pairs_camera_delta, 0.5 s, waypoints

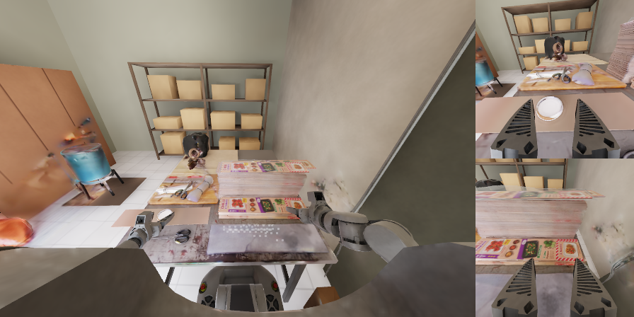R 311 260 690, -1 21 98, 100 0 1, 99. L -437 326 779, -7 -7 99, 100 3 7, 106. Base. Camera 718, 1 -88 -47

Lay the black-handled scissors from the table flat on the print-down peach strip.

R: position x=+0 y=+0 z=+0 rotation rx=-0.5 ry=+0.0 rz=+0.0 grip=+1 | L: position x=+27 y=+10 z=-20 rotation rx=-11.3 ry=+8.5 rz=+14.1 grip=+2 | base forward=-1 left=+0 turn_left=+0.0
